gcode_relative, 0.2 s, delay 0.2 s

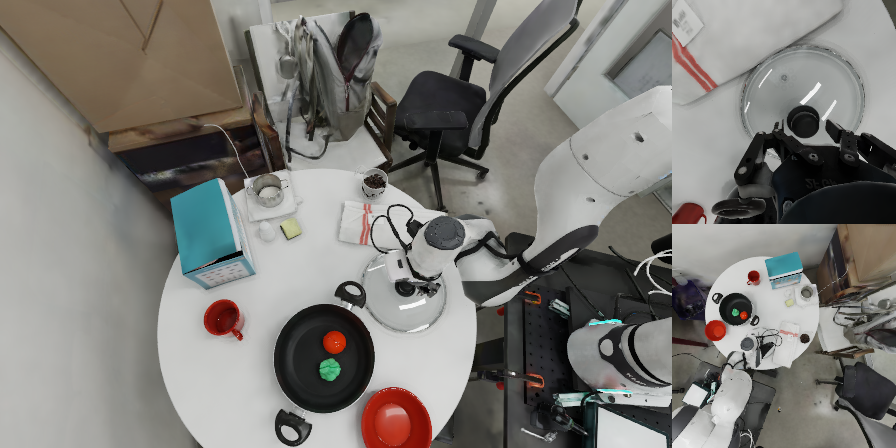R 464 -77 48, 0 0 -100, -94 34 0, 75. Camera 599 211 903, 11 -44 -89, -97 -25 1

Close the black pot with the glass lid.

G91 G1 X-0.3 Y-0.3 Z0.1 A0.0 B0.0 C0.0 S35.5
